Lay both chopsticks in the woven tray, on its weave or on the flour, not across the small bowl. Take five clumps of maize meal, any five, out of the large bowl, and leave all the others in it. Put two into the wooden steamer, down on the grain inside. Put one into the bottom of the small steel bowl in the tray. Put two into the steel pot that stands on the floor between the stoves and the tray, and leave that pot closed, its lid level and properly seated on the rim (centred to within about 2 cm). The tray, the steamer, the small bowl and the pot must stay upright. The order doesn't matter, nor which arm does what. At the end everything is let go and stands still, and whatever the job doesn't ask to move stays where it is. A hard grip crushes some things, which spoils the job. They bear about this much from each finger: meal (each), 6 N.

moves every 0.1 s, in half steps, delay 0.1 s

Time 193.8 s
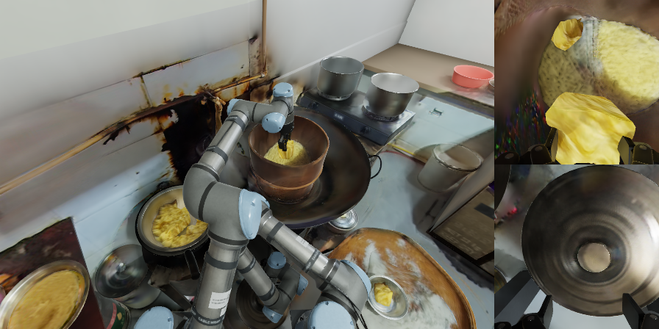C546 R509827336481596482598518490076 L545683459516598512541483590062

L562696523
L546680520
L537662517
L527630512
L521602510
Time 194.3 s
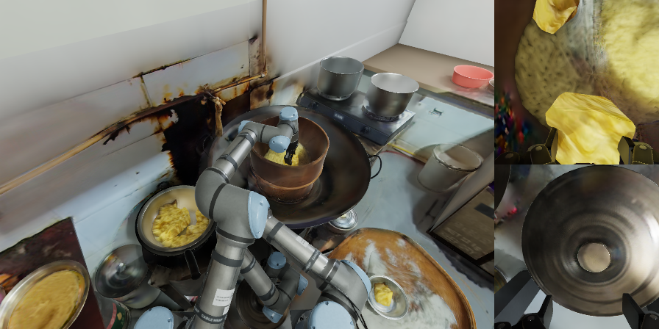C546 R509827336481596482598518490076 L552712462517598512540482590062

L515578507
L514562505
L510544505
L508528503
L504516500
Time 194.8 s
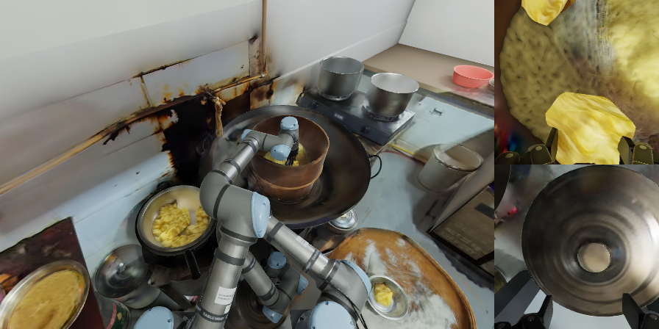C546 R509827336481596482598518490076 L554720463517598512540482590062

L504508500
L502504500
L502504498
hold
hold
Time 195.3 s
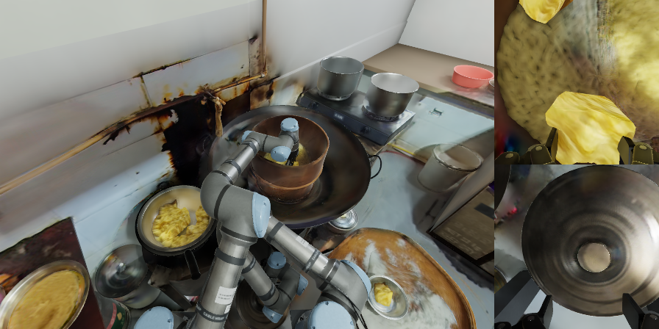C546 R509827336481596482598518490076 L555721463517598512540482590062

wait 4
L500498502500500500516
L500496502500500500517
L500496502500500500516
L500496502500500500516
L496480500
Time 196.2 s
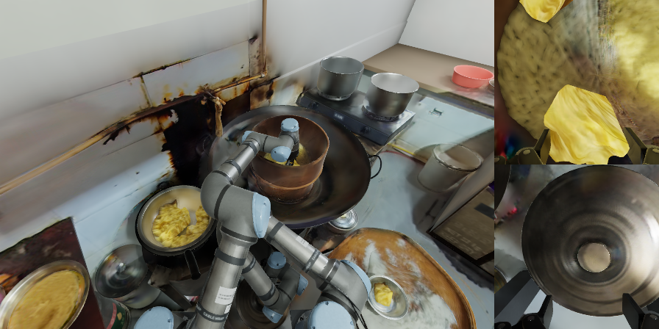C546 R509827336481596482598518490076 L555721463517598511541482590078

L494466498
L489434493
L483400491
L475362486
L471334482
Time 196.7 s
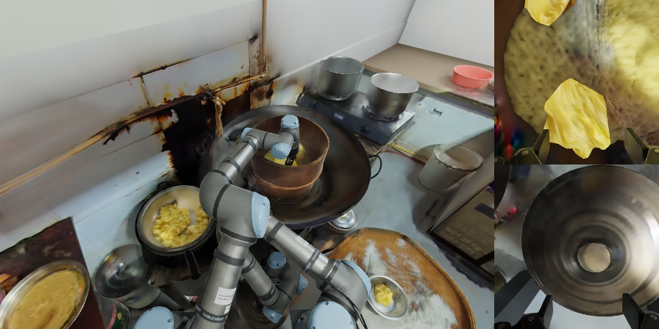C546 R509827336481596482598518490076 L553711462517598511541483590078

L468314477
L466302475
L468314477
L470328477
L475360482
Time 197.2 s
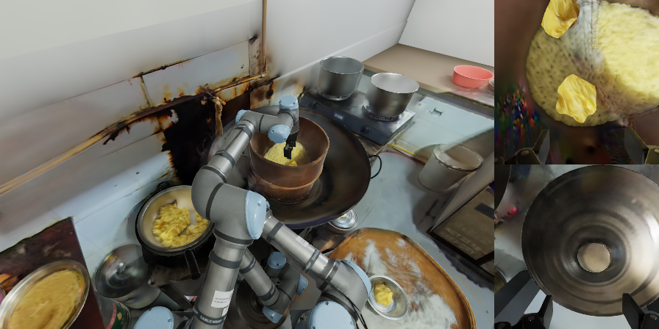C546 R509827336481596482598518490076 L548684459517598511541483590078

L479386486
L485422491
L491450493
L494470498
L498482498
